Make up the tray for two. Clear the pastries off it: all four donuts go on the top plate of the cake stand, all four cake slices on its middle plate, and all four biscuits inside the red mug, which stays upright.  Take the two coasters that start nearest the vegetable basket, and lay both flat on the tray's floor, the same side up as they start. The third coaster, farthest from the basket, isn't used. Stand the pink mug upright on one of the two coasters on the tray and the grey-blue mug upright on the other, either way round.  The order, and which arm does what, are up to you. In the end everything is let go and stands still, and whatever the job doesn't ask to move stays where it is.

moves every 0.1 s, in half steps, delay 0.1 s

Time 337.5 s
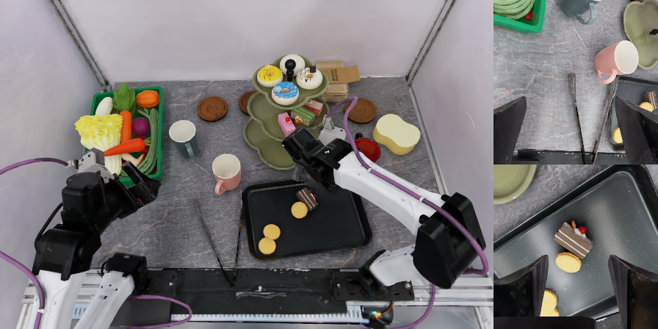C560 R538705355525583550591498459064 L429679339508555583587456521092

R475496488534560494500
R476492494534550496500
R480492497530538496500
R488492499526528496500
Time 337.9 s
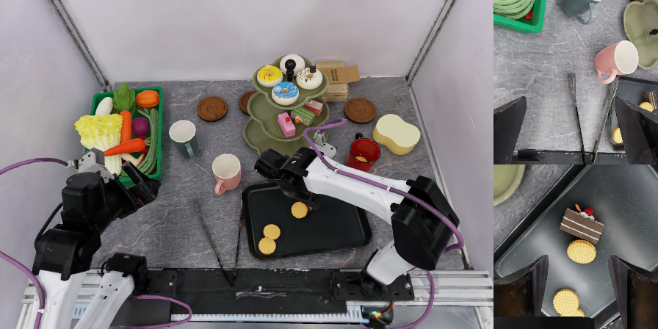C560 R531708350537579549580500440064 L429679339508555583587456521092

R497496508522518495500
R503498514520512495500
R507500518518506495500
R507504518517504493500
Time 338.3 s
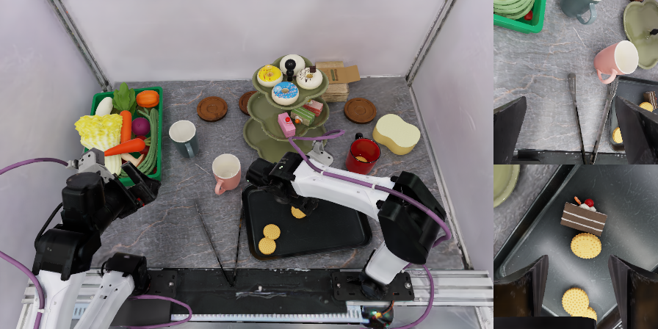C560 R529710349540578548575502434064 L429679339508555583587456521092

R507508517515500493500
R507514515515500491500
R509514515515500491500
R509508515515498491500
